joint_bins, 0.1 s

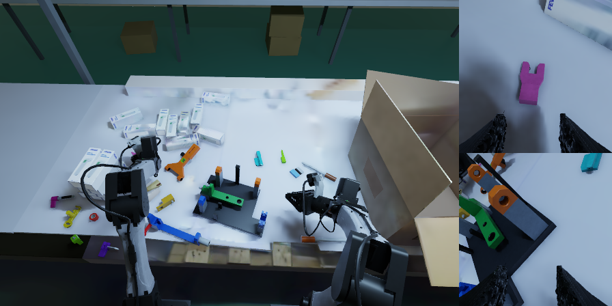R joints -20 92 49 -19 -59 -21, 356 -205 126, 53 72 -45, 48 -69 -54, 37. L joints 11 137 94 4 -30 -23, 577 424 42, 57 61 -56, 74 -68 1, 41. Camera -53 -8 872, 62 3 -78, 4 -100 -1

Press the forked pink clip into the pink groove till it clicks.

128 128 128 128 128 128 100 130 132 132 128 129 129 102
